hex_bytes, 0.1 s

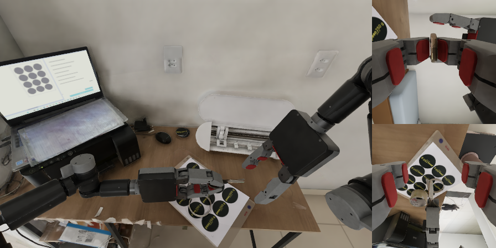R 238 533 306, -31 95 -2, 5 -1 -100, 105. L 130 531 304, 100 2 8, 2 -100 -2, 11. Base. Camera 687, 2 67 74, 100 -2 0

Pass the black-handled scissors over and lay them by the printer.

83D8157E87A47D88CF00F8387DC6B687683A8B4E37800800800
